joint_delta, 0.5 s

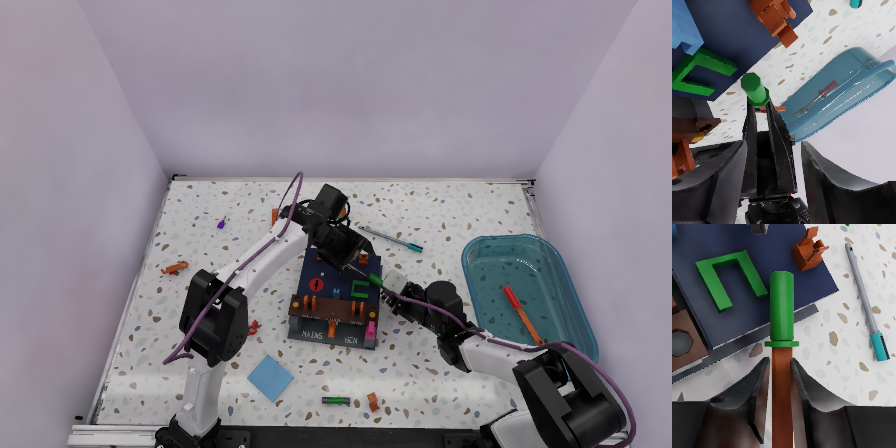R joints 26 85 26 34 -14 -32, 334 -114 78, 68 61 -41, 73 -56 38, 16. L joints -32 123 108 -51 24 -83, 368 -47 149, 9 -55 -83, 69 -56 45, 45. Camera -94 14 996, 56 1 -83, 1 -100 -1

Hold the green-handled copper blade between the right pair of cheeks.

R507497507554506491484 L500500500498500500501
